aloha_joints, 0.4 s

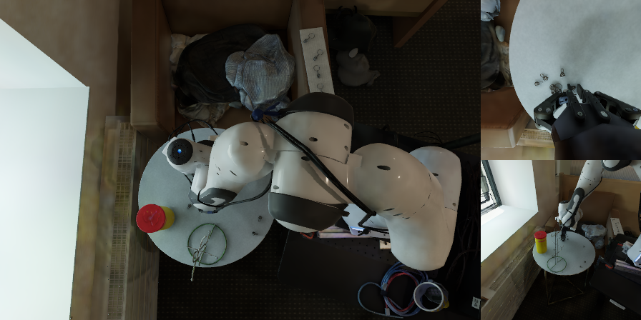R joints 2 45 0 -119 -1 164 -22, 554 23 -70, 0 0 -100, -39 92 0, 20. Camera 370 111 1011, 4 -15 -99, -96 -29 0
[0.035, 0.789, 0.006, -2.072, -0.012, 2.859, -0.377, 0.23]

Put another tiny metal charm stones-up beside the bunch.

[0.054, 0.668, -0.014, -2.221, 0.044, 2.889, -0.259, 0.31]
